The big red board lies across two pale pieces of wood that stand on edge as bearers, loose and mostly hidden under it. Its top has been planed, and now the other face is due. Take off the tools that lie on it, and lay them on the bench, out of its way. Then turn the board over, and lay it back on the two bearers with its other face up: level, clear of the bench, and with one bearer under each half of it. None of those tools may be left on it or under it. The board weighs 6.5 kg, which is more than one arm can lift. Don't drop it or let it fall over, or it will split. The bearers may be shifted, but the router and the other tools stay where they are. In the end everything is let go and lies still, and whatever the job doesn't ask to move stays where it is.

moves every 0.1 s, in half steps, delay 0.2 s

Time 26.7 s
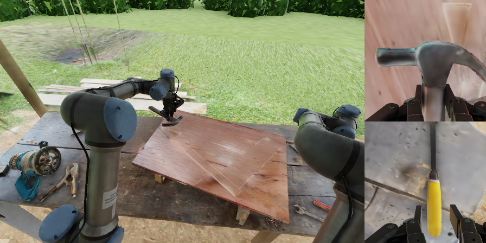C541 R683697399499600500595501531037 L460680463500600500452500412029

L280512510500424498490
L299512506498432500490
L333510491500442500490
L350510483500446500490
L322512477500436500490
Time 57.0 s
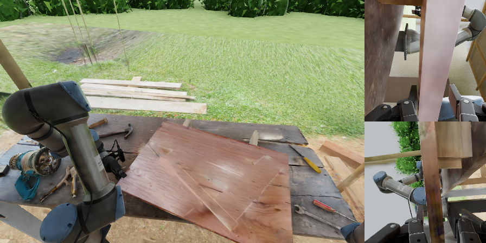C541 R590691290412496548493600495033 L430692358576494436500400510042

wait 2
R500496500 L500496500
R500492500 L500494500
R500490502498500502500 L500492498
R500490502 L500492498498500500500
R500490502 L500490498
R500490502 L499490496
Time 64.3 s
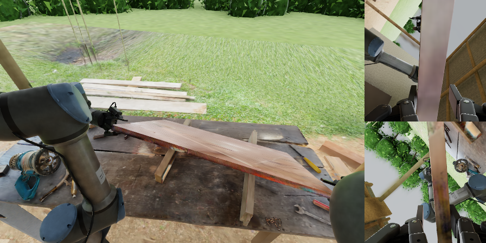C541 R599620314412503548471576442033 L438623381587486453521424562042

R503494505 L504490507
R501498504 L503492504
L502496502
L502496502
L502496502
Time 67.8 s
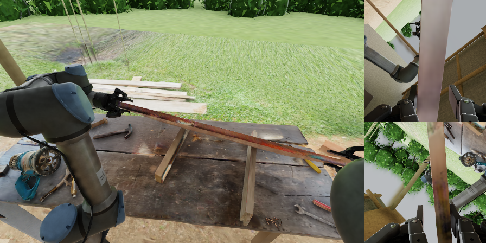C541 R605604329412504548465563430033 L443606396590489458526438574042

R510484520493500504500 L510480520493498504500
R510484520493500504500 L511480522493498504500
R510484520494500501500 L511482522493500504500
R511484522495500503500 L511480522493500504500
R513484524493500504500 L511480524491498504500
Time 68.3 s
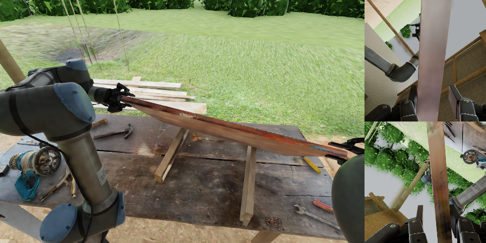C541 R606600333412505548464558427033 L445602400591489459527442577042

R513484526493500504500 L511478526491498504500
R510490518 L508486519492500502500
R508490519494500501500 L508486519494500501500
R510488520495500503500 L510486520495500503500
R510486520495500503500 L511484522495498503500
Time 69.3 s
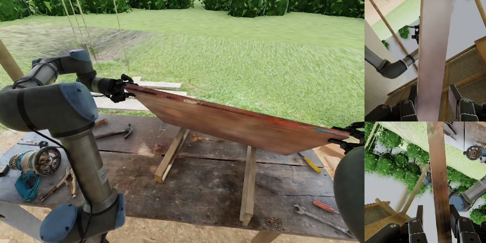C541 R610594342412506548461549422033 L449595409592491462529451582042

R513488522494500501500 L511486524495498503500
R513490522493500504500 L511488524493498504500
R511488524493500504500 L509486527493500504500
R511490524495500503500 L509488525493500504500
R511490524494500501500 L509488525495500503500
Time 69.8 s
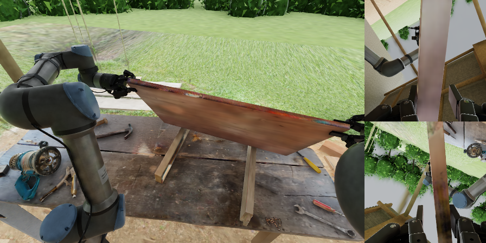C541 R612591347412507547461545420033 L451592414592491463530456584042

R513490524495500503500 L511488524493498504500
R513490524495502503500 L511490524493498504500
R513490524495500503500 L511490524493498504500
R513490526493502504500 L511490526495500503500
R511490524493500504500 L511490526495500503500
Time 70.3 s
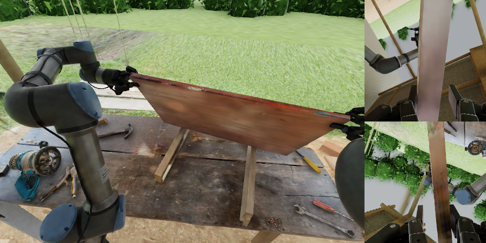C541 R614588352412507547460541418033 L453590419593492463531460586042

R511492524495502503500 L509492527495500503500
R511492524494500501500 L510492529493498506500
R513492524494500501500 L509492527493498504500
R513492524493500504500 L509492527493498504500
R513492526493500504500 L512492528495500503500
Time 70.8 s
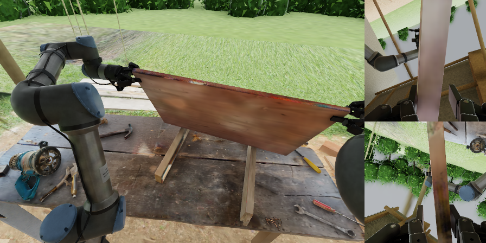C541 R616585357412508547459536416033 L455587425593494464532465588042

R511494524495500503500 L511492526495500505500
R511494524494500501500 L511494526495500503500
R513494526495500503500 L512494528493498504500
R513494526493500504500 L511494526493498504500
R513494524495500503500 L509494527493498504500
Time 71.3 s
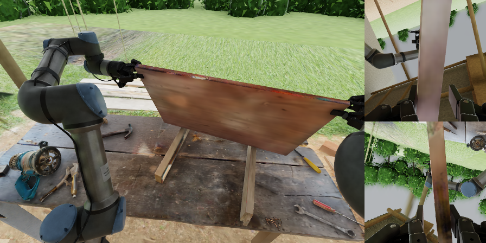C541 R618583362412509546458531414033 L457585430593495464532470590042

R513494524493502504500 L509494527495500503500
R513494526494502501500 L511494526495500503500
R511496522495500503500 L509496525495500503500
R511496522496500501500 L508498521495500503500
R511496522495500503500 L508498521495500503500
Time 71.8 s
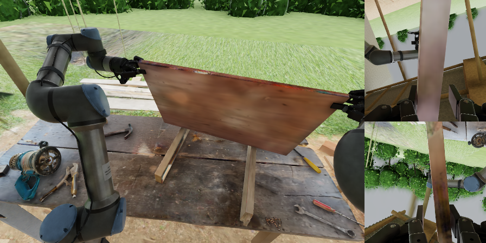C541 R621581367412509546458526413033 L459583435594496465533474591042

R510498518 L507500517
R509498516496500503500 L507500517495498503500
R507500517496500501500 L506502517
R509500516 L506502517496500503500
R507500515496502501500 L505504515496500503500
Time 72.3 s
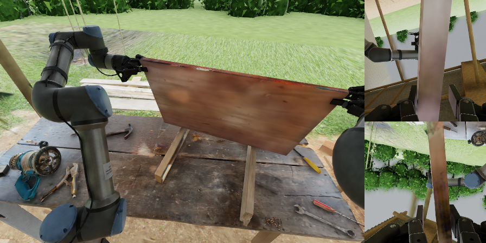C541 R622580371411509545457523412033 L461582438594497466533478592042

R507500515 L507502513
R506502511496500503500 L506506511
R506502509 L504506511498500502500
R506502507 L504508509
R506502507 L504508509
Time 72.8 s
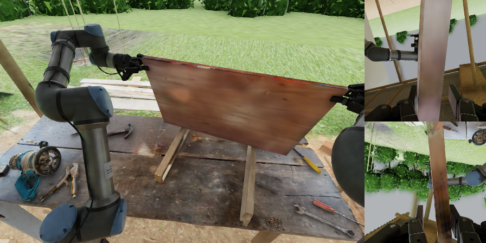C541 R623579373411509545457520412033 L462582441594498466533480592042

R503502505 L504508507500500502500
R503502504 L502508508
R503502505498502500500 L501506506
R503502505 L503506505498500502500
R505502505 L504508507
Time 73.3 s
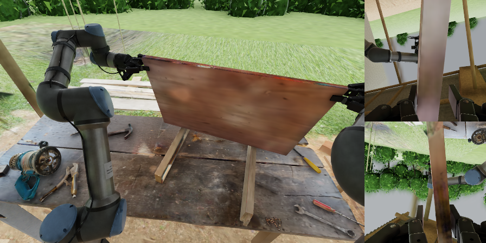C541 R623579374411509545457520412033 L462583442594500466533481592042

R503502504 L504508507
R503502504 L504508507
R503502504 L504506507500498502500
R503502504498500502500 L504506507
R503502504 L502506508
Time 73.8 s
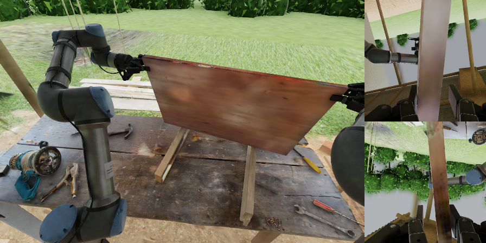C541 R624579374412509546457519412033 L462584443594501466534482592042

R503502504 L501504506
R503500504 L502506508500500502500
R503500504 L501506506
L503506504
L502504502
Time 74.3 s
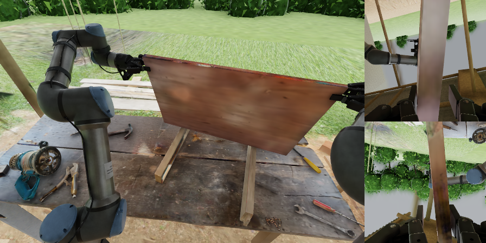C541 R624579375411509545457519412033 L463585444594503467533482593042

L502504502
hold
hold
R503502504 L503504505498500502500
R503500505496500501500 L504508509
R504500507 L504510511499498504500
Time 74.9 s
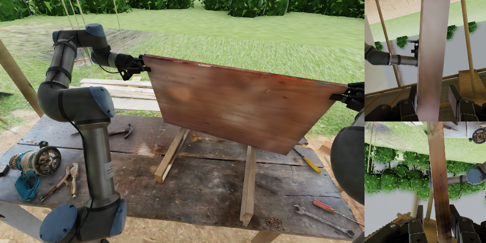C541 R624579375411509545457519412033 L463585444594503467533482593042

R504500507 L503512514
R504506511498500500500 L505512513499498506500
R507512515 L505512515499498506500
R508518519495500503500 L508520521498498509500
R510522520495500503500 L508520521500498508500
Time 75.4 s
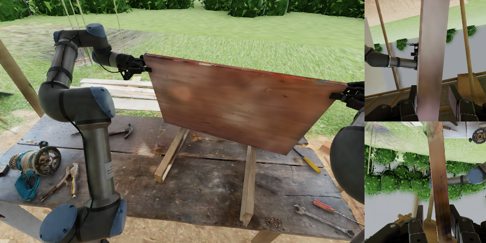C541 R625580377411510545456517412033 L464588447594506467533484593042

R508520521 L508520521500498508500
R508522521496500501500 L506522521500498508500
R508522521496500503500 L506522521498498509500
R511524522495500503500 L509524523498498511500
R508520519 L508520521498498509500
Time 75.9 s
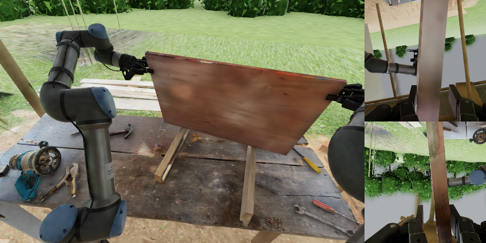C541 R627585382411510545456513411033 L465592451594512469533487594042

R508520519494500501500 L508522519498498509500
R507522517 L506520519500500508500
R510526520495500503500 L506526521500500510500
R500500500500500500500 L500500500500500500500
R500500500 L500500500
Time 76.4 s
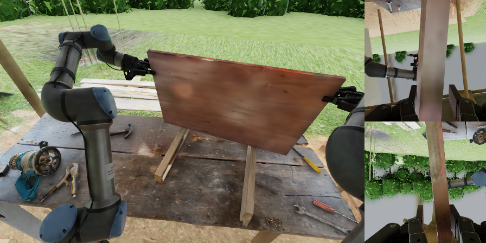C541 R629589386411510545456510411033 L466595454594517469532489594042

R497496495 L493488487499500494500
hold
hold
hold
hold
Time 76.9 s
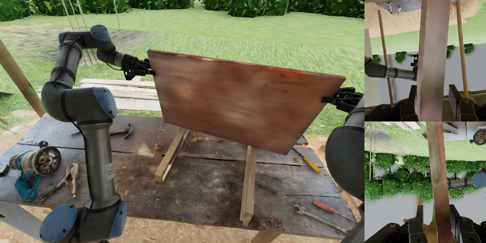C541 R629590386411510545456510411033 L466595454594517469532490594042

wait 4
R500502502 L501502504
R503504505 L502506508500500502500
R504508509498500500500 L504510509
R504510511 L504514511499500504500
R507516513496500503500 L504516511499500506500
R507520515 L505518515497498507500
R510524518495500503500 L507524517498498509500
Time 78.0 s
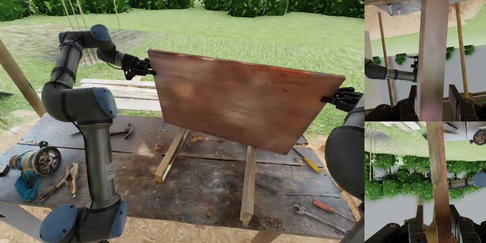C541 R629590387411511545456509411033 L467596455593519470533490594042

R511526522 L510524518498498509500
R509522516 L507518513500500508500
R500500500 L500500500500500500500
R500500500 L500500500500500500500
R494490489
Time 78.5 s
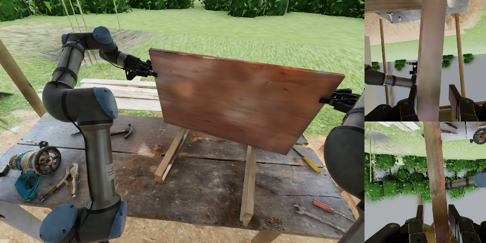C541 R630594390411511545456507410033 L468600458592524470532493594042

R499498496 L501504504
hold
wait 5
R500508502502500500500 L503500504502500502500
R500514502 L503500505
R501524506 L503498505503500504500
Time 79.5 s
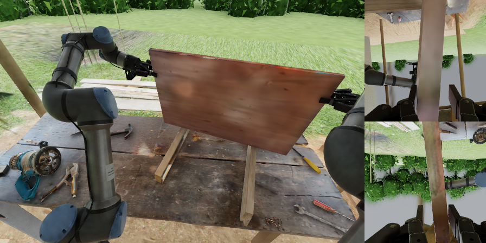C541 R630592389411510544456507410033 L468600458592524470532493594042

R502526508502500500500 L501496506503498505500
R501518506 L501498504
R501520506 L500498502
R502524508 L500496502500500502500
R502524510 L500496502
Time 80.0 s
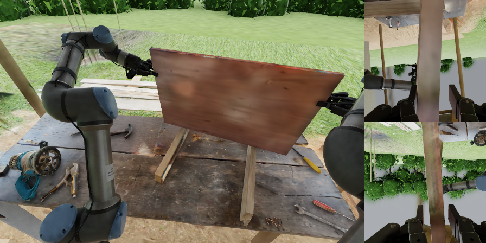C541 R630597390411510545456508411033 L468600459592527472531492595042

R502524508 L501498504501500504500
R502526510498500500500 L501500506501500506500
R504528507 L501500506
R502526510 L501498504
R504530507498500502500 L501500504501500504500
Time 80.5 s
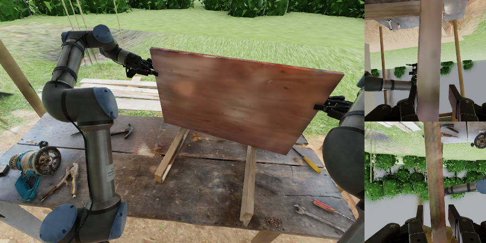C541 R631603392411510545456508411033 L469599460591530472532492594042

R502528508 L501500504
R504528507 L501500506499498506500
R502530510496500501500 L501498504
R504530509 L501498504
R502530510 L500496502501500504500
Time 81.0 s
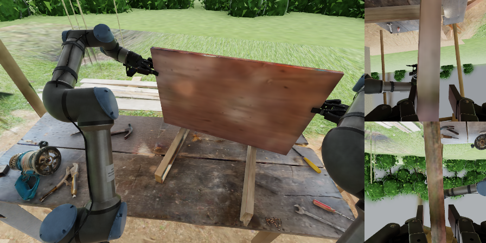C541 R632608393411510545456507411033 L469600461590533473531493595042

R504528507 L501496504501500506500
R502524508
R504518509 L500500502
R502512510498500502500 L501502504498500502500
R504510511 L501502506
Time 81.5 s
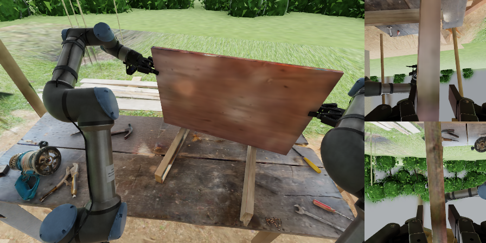C541 R632613394411511544456506410033 L469599462589535473531494595042

R502504512496500503500 L501500506
R505502513 L501500506498500502500
R504504511 L501500506
R504504511496500501500 L501502504499500504500
R504504511 L500506502499500504500
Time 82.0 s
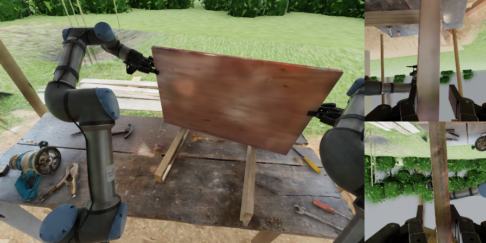C541 R633614397411510544456505410033 L470599463589537473531495595042

R502502510 L500514502499500506500
R502502508498498502500 L500518502
R501504506 L503524504499500504500
R502504508496500503500 L503526504499500504500
R501504504 L503522504
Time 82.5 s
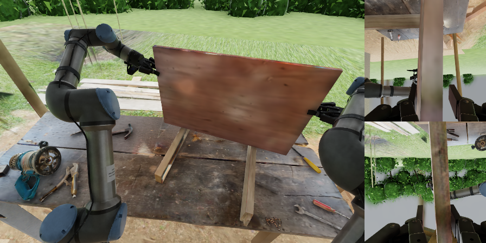C541 R634614398411510544456503410033 L470603464588539472531497595042

R501504506 L501520504501500506500
R501500506 L503522504
R501500506 L503522504
R502502508 L502522502503500504500
R501502506 L503522504
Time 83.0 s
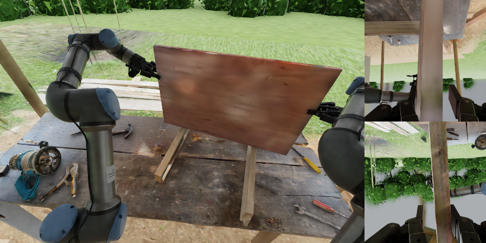C541 R634614399411511544456502410033 L470609466587542472531498595042

R502502508 L503522504501502506500
R501504506 L501518504
R502504508 L501520504501502504500
R501504506 L501528506
R501504506 L501516504
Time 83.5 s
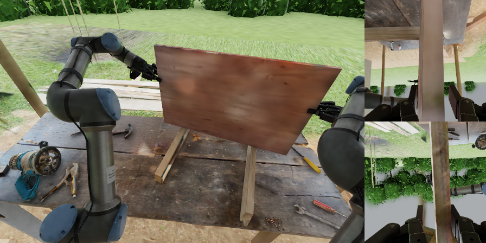C541 R634614400411511544456502410033 L471614467585544472532497595042

R501504506 L501512504501500504500
R502504508 L501514504
R502502508 L503518505
R501502506 L502510502
R499504506498498500500 L503510504500502502500
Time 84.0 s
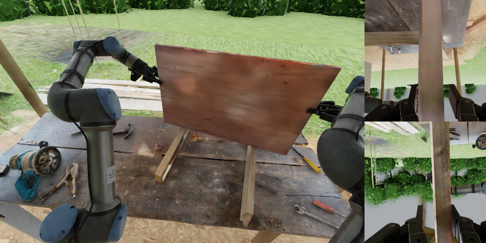C541 R635614401411511544456502410033 L471618468584546473532497595042

R499506506 L503512505
R497506507 L505510505498504502500
R499504504500496500500 L505510503
R497504505 L505508503
R499506504 L503510504498502500500
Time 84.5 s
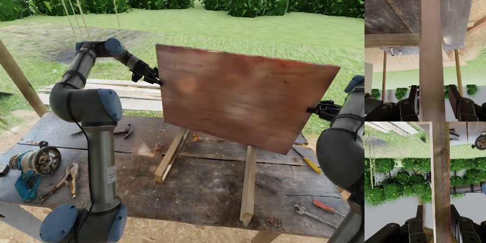C541 R635614402410511543457501410033 L473619469583547471534498594042

R497506505 L503508504
R499504504498498500500 L502508502498504500500
R497504505 L502508500
R498504502 L502508502
R496504503 L502508502500502502500
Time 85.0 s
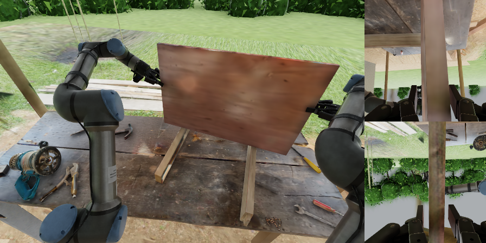C541 R635614402410511541459501409033 L473621469583546469536499593042

R498502502500498500500 L502506502
R498502502 L500506502
L500504500
R498506502 L500506502498502500500
R498504502498498502500 L502506500
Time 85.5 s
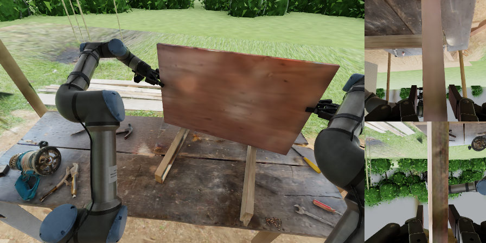C541 R634614403409511540459501409033 L474622470582547468537499593042

R498502502 L502506502
R498500502 L502506500
R498502502500498500500 L500504500500502500500
L500506500
L500506500
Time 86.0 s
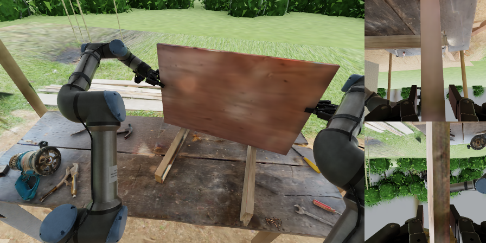C541 R634615403409511540460500408033 L474623470582547467537500593042

L502504500
hold
hold
hold
hold
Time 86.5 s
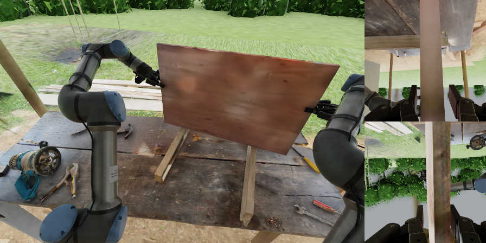C541 R634615403409511539461500408033 L475624470582547467538499592042

hold
R500500500 L502500500
R500500502 L508500498
R500500502500498500507 L506500499498502502460
R500500500500498500507 L504500499498502500460
R500500500500500500506 L500498500500500500460
L500502502500500500475
L500502500500500500475
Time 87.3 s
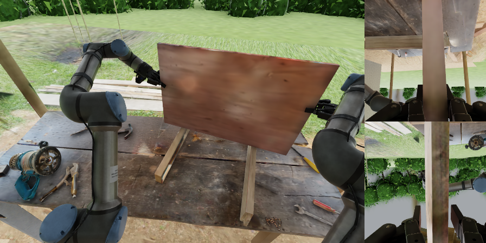C541 R634615403408511538462500408040 L475624470581547466539500592026

R500496498 L500500500500500500475
hold
hold
hold
hold
